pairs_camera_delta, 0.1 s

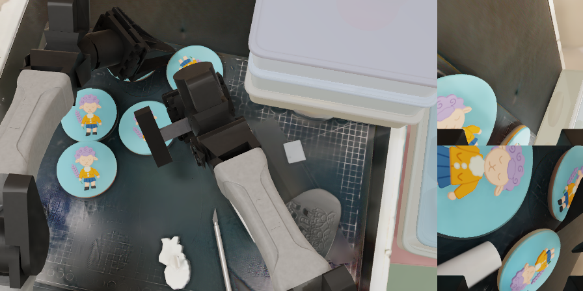R -6 -104 935, -23 -37 90, -33 -84 -43, 30. L -92 -153 936, 59 -31 74, 51 -58 -64, 27. Camera 893, 0 -28 -96

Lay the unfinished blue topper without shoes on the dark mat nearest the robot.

R: position x=-48 y=-11 z=-19 rotation rx=+4.8 ry=-6.2 rz=-3.5 grip=-1 | L: position x=-38 y=-16 z=-6 rotation rx=+2.7 ry=-4.0 rz=-2.9 grip=+1
